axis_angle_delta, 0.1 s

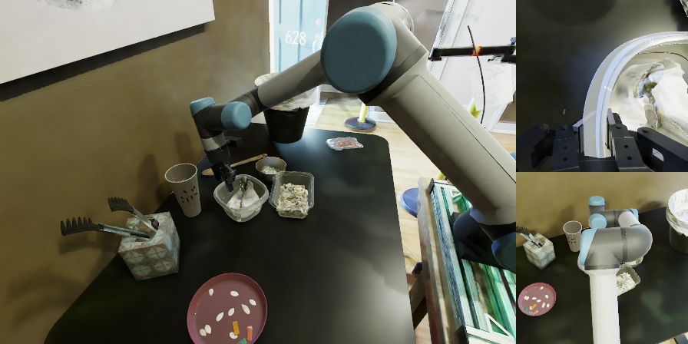R 721 -17 67, -24 11 -97, -87 42 26, 8. Camera 342 555 627, 33 -73 -60, -92 -38 -6

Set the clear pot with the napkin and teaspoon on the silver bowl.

rotation: -0.16 0.09 -0.98 0.1; gripper: 0.0
